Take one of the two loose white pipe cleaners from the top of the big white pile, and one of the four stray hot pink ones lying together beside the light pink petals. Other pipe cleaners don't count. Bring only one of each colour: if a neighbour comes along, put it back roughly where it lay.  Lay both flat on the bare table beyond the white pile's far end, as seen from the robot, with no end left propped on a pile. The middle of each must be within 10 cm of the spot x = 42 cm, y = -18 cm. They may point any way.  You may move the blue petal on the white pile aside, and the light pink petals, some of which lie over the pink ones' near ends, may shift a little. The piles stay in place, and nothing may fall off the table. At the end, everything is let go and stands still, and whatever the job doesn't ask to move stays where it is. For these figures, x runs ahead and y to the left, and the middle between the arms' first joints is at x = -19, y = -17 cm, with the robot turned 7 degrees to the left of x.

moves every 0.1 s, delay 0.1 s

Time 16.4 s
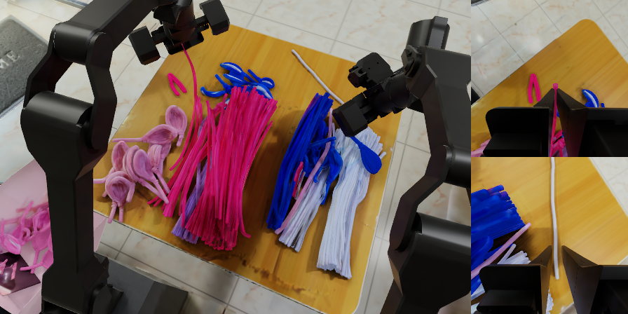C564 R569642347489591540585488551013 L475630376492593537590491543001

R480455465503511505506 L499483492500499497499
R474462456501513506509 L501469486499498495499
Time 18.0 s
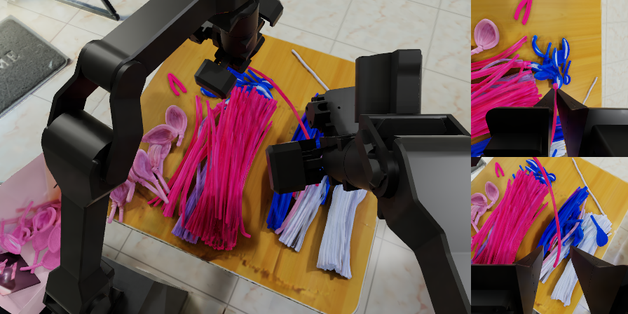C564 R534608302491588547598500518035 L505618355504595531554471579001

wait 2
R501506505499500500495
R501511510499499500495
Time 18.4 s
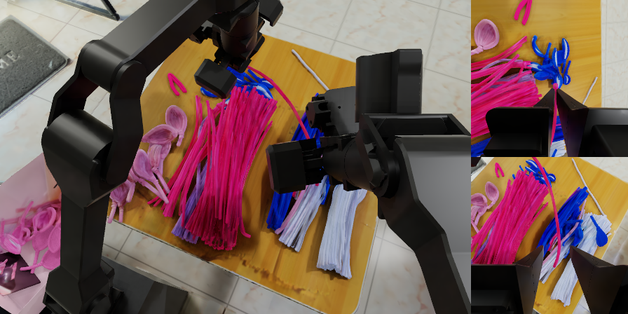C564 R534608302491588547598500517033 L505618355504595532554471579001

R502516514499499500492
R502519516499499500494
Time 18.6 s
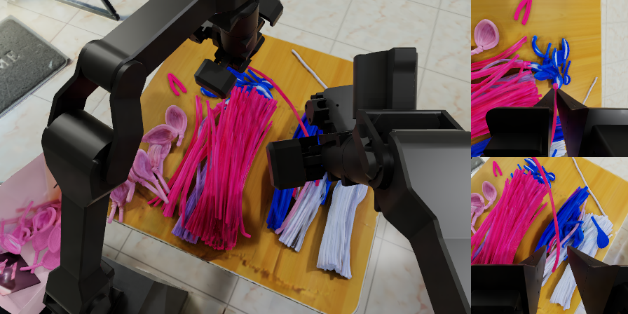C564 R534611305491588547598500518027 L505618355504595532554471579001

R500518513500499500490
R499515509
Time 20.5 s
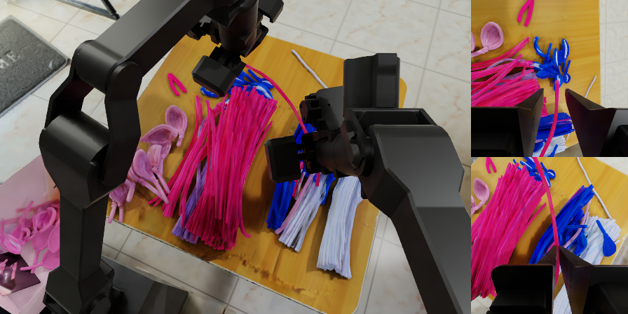C564 R535618310491588546598500519002 L504613353504595531554472579029

R532509523501500501499 L468484495500500500507
R540512530501500502499 L469485495
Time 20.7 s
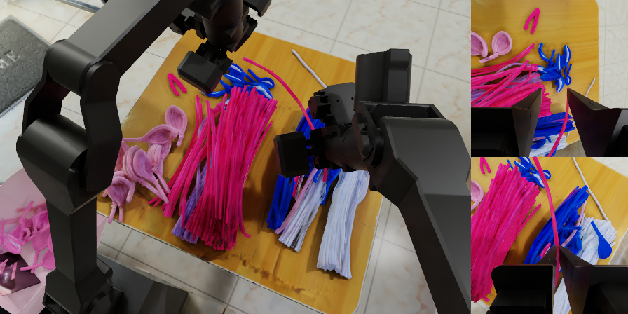C564 R539619313491588546598501519002 L498609352504595531553471580034

R549514536502500503499 L477488495500500500505
R553515539502500502499 L484492496
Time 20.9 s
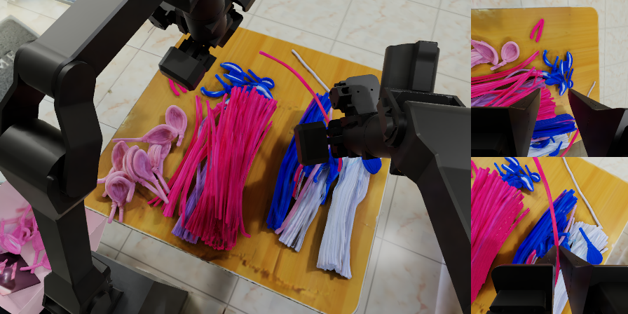C564 R548622319489588547598503518002 L492606351504595531554471579036

R553515541502500502499 L493496498
R554516540501500502499 L497499499
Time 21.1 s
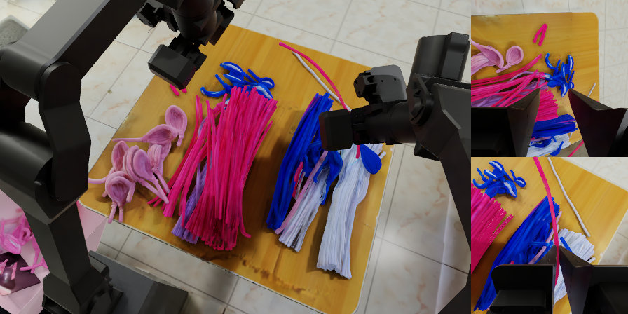C564 R559625327488587548598504518002 L490605350504595531553471580037

R552517538502500503499
R549520537502500503499
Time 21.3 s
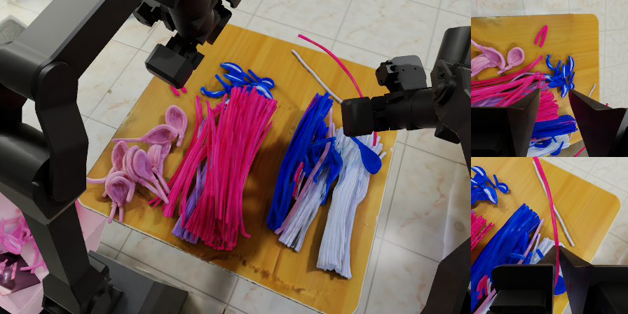C564 R569629335486586549598506518002 L489605350504595531553472580037

R537525529499500502499
R525531521496500501499
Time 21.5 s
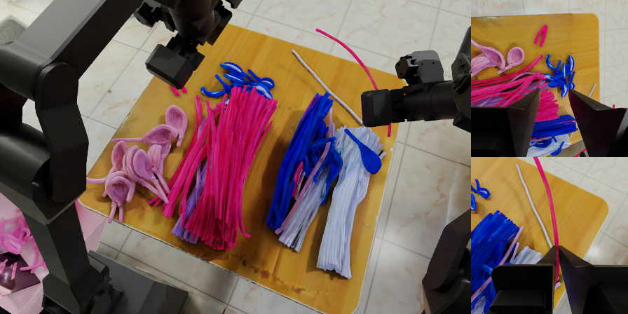C564 R579634342485585550598508517002 L489605350504595531553472580037

R513535512495500501499
R505537506495500501499
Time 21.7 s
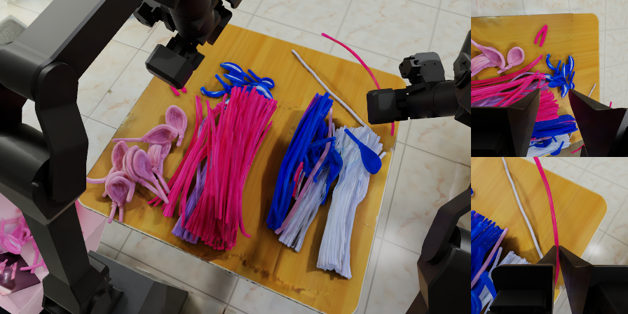C564 R583641345484587547598509517002 L489605350504595531553472580037

R500531502496500501499
R500522501497500501499
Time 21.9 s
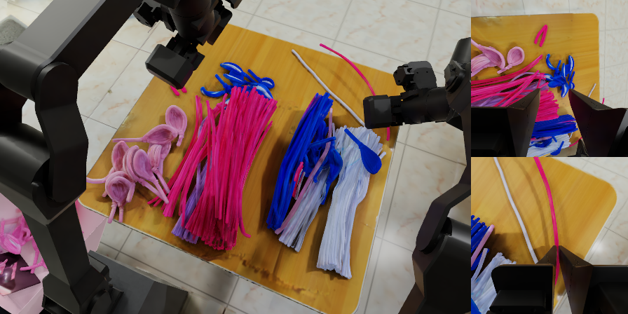C564 R583648346483588543598511516002 L489605350504595531553472580037

R500510500
R500502500
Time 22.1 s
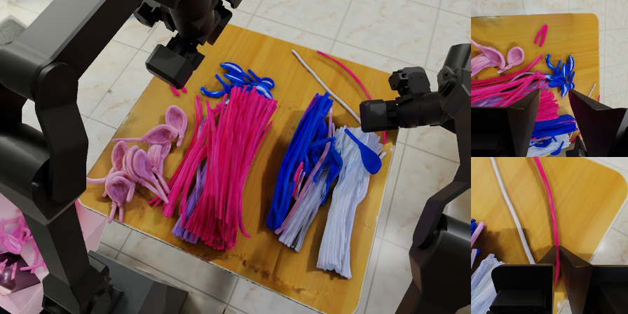C564 R583651346482589542598512516002 L489605350504595531553471580037

hold
hold
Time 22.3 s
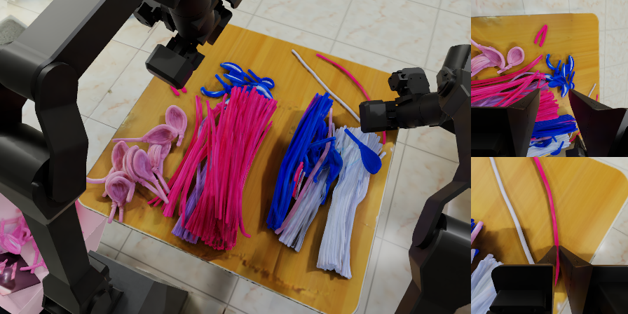C564 R583652346482589542598512516002 L489605350504595531553471580037

R500500500500500500514
R500500500499500500512
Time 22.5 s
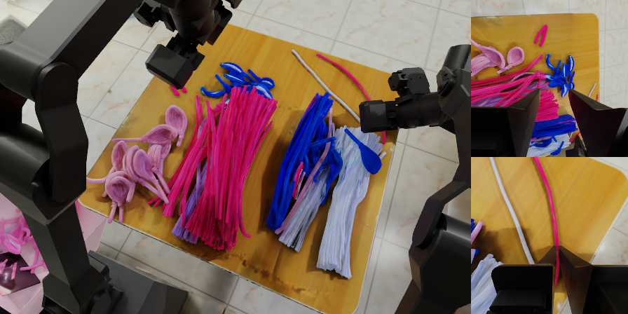C564 R583652346482589542598512516002 L489605350504595531553471580037

R500490500501500499511
R500481499503500499500
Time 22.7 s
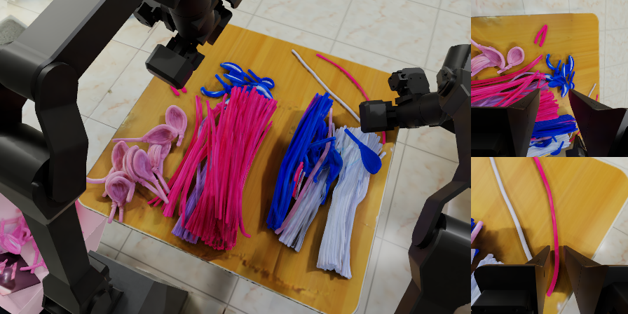C564 R583652346482589541598512516014 L489605350504595531553471580037

R499467495505500498505
R498456492507500498500
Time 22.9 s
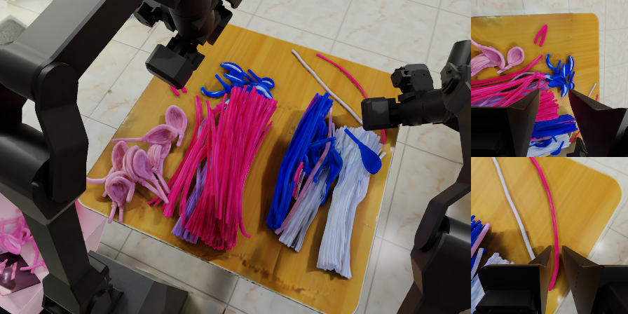C564 R583647345483588544598510516014 L489605350504595531553471580037

R495453477504499499514
R493455465501499501513
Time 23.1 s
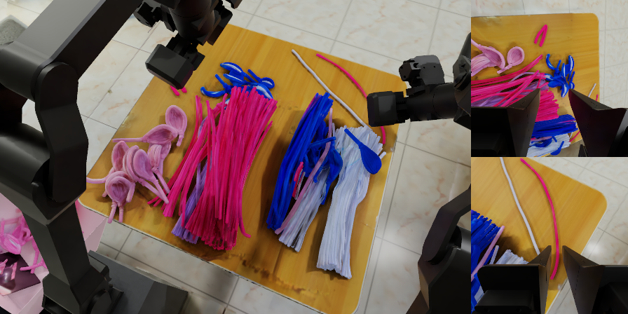C564 R583638343485587548598508517019 L489605350504595531553471580037

R492463461498500501514
R493469464498500501507
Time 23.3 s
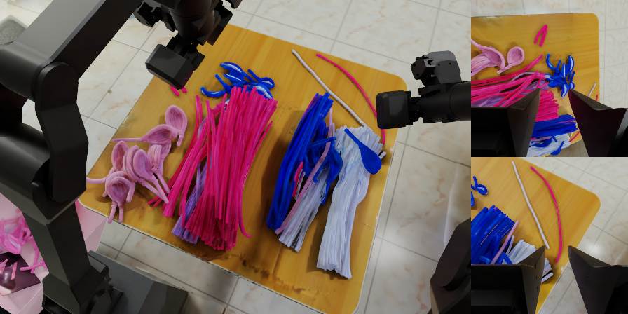C564 R582629336484586548598509517031 L489605350504595531553471580037

R494478474499500501509
R496484482
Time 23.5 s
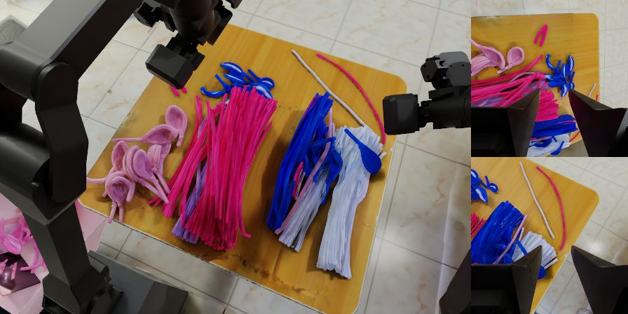C564 R580623329483587547598510517038 L489605350504595531553471580037

R498493491
R499498497
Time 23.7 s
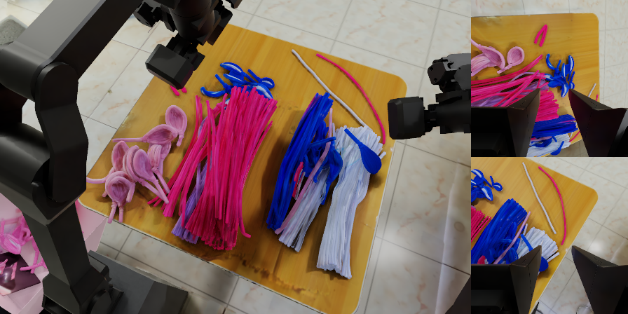C564 R580620326483587547598510517040 L489605350504595531553471580037

hold
hold
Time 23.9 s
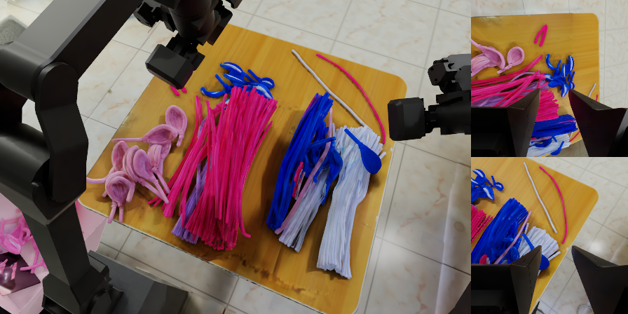C564 R580620326483587547598510517040 L489605350504595531553471580037

hold
hold
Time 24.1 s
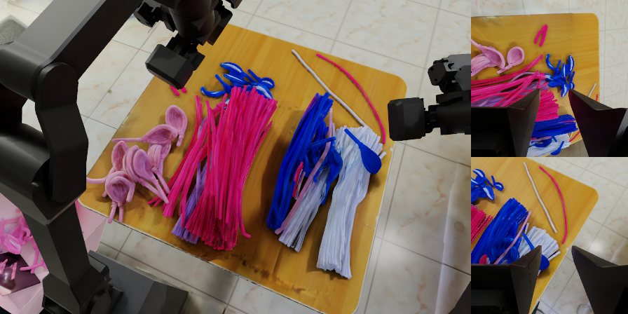C564 R580620326483587547598510517040 L489605350504595531553471580037

hold
hold
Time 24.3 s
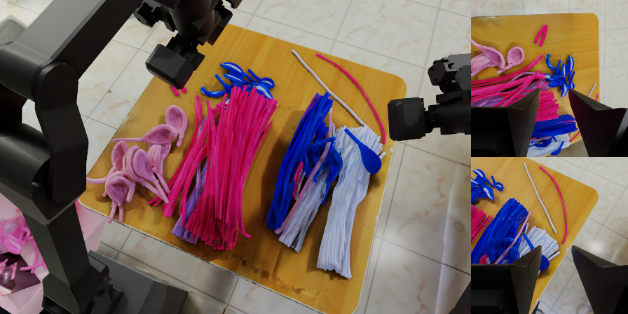C564 R580620326483587547598510517040 L489605350504595531553471580037

hold
hold
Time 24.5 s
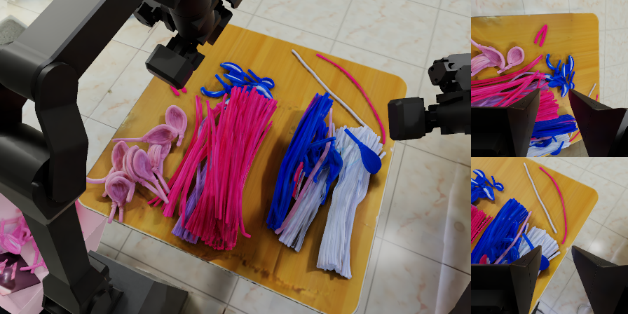C564 R580620326483587547598510517040 L489605350504595531553471580037

hold
hold
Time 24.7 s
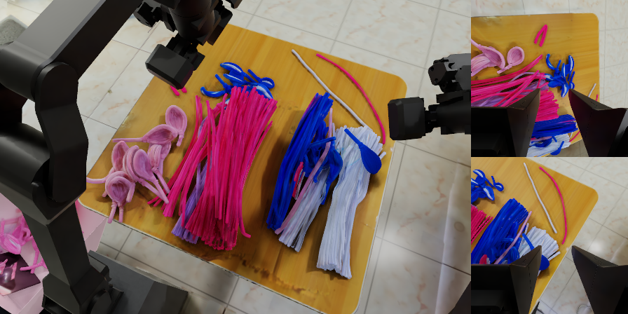C564 R580620326483587547598510517040 L489605350504595531553471580037

hold
hold
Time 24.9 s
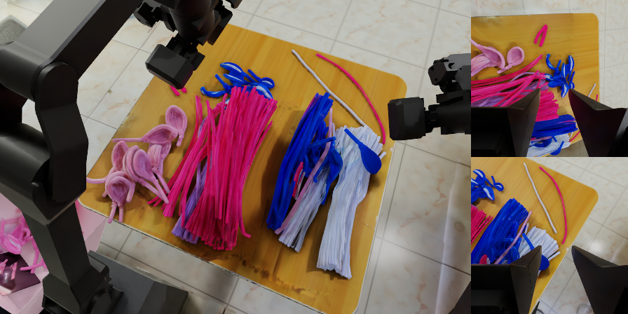C564 R580620326483587547598510517040 L489605350504595531553471580037

done
